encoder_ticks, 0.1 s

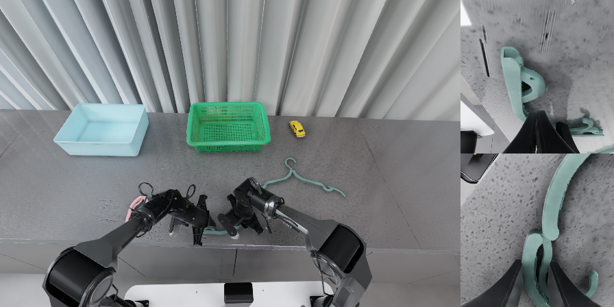R joints 44 108 -80 1 67 -84, 264 -49 13, 2 -1 -100, 79 61 1, 21. L joints -28 92 -55 -40 50 -89, 244 61 38, 1 -54 -84, 100 -5 5, 0. Camera -47 16 788, 63 -3 -78, -2 -100 2
2543,3281,1136,2056,2816,1089,21,1725,3098,1421,1593,2616,1038,0

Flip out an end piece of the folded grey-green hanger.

2543,3281,1136,2056,2816,1089,0,1725,3105,1454,1567,2592,1075,0
